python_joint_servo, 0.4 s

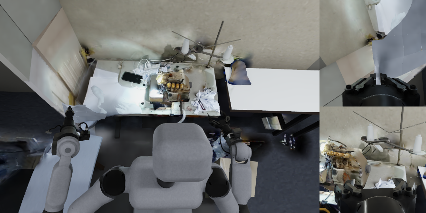R joints -98 63 72 135 37 -36 -25, 419 -327 324, 92 25 -29, 26 -96 0, 88. L joints 128 -38 -122 -139 25 8 55, 374 515 480, 86 35 -38, -49 31 -82, 9. Camera -88 24 1335, 48 0 -88, 0 -100 0
right.servo_j([-1.710, 1.103, 1.252, 2.348, 0.654, -0.621, -0.435])
right.gripper.move(0.088)
left.servo_j([2.239, -0.664, -2.132, -2.424, 0.444, 0.144, 0.956])
left.gripper.move(0.009)

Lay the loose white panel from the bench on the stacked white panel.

left.servo_j([2.239, -0.287, -2.015, -2.302, 0.442, 0.394, 0.883])
left.gripper.move(0.000)
